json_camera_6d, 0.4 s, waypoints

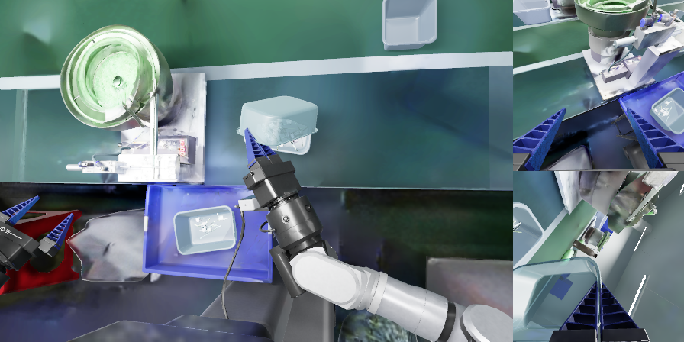R -16 -75 645, -47 -84 27, -68 15 -72, 5. L -482 87 762, 43 -72 55, 90 37 -22, 103. Camera 853, -20 -4 -98
{"right": {"position": [-0.016, -0.075, 0.645], "rotation": [-0.566, 0.523, 0.637, -0.676, 0.148, -0.722], "gripper": 0.005}, "left": {"position": [-0.482, 0.087, 0.762], "rotation": [0.048, -0.585, -0.810, 0.902, 0.373, -0.216], "gripper": 0.103}}

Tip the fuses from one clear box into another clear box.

{"right": {"position": [0.022, -0.104, 0.597], "rotation": [-0.677, 0.594, 0.434, -0.562, -0.037, -0.826], "gripper": 0.000}, "left": {"position": [-0.482, 0.087, 0.762], "rotation": [0.048, -0.585, -0.810, 0.902, 0.373, -0.216], "gripper": 0.103}}
